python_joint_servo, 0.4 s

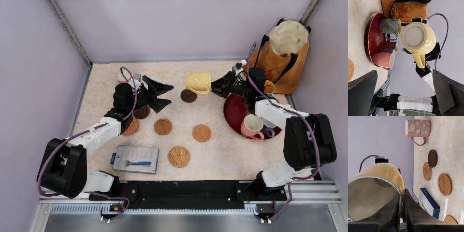R joints 8 94 53 26 -47 73, 395 -101 215, 54 82 -18, -2 -20 -98, 7. L joints -19 80 42 27 31 -81, 342 66 232, 62 -76 -16, 7 -15 99, 86. Camera -107 17 855, 49 4 -87, 1 -100 -4
right.servo_j([0.146, 1.636, 0.930, 0.452, -0.822, 1.270])
right.gripper.move(0.007)
left.servo_j([-0.337, 1.398, 0.739, 0.477, 0.548, -1.420])
left.gripper.move(0.086)

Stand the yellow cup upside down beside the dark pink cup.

right.servo_j([0.189, 1.704, 0.856, 0.801, -0.844, 1.494])
right.gripper.move(0.000)
left.servo_j([-0.403, 1.411, 0.712, 0.687, 0.469, -1.541])
left.gripper.move(0.087)
